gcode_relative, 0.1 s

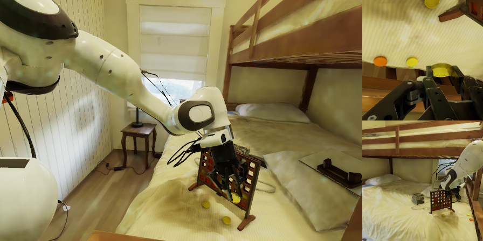R 515 -211 263, -15 -42 -89, 75 -64 18, 30. Camera 30 -280 641, 83 47 -30, 51 -86 5

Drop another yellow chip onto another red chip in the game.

G91 G1 X4.5 Y1.0 Z13.6 A1.4 B-2.8 C-2.6 S0.2
